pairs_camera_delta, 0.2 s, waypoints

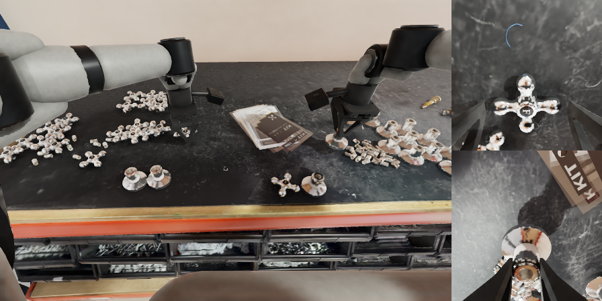R 290 -52 563, 0 71 70, -2 -70 71, 25. L -113 -60 627, 0 70 71, 29 68 -67, 77. Base. Camera 439, 0 -70 -71

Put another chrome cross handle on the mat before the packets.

R: position x=-29 y=+6 z=-8 rotation rx=+0.1 ry=+0.0 rz=+0.0 grip=-25 | L: position x=+0 y=+2 z=+2 rotation rx=-0.2 ry=-0.1 rz=-0.1 grip=+1 | base forward=+0 left=+0 turn_left=+0.0
